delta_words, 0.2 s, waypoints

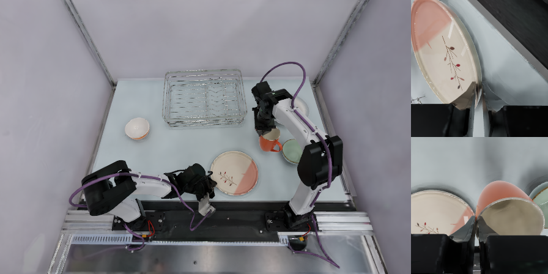R 214 810 508, 4 96 27, 100 -3 -1, 4. L 15 937 324, 73 69 4, -62 68 -39, 8. Camera 955, -2 86 52, 100 2 0

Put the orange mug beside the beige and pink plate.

R left 5 up 23 near 34 tipaway 6 ccw 11 tipleft 2 close 4 L right 25 up 16 away 4 tipaway 2 cw 3 tipright 4 close 8
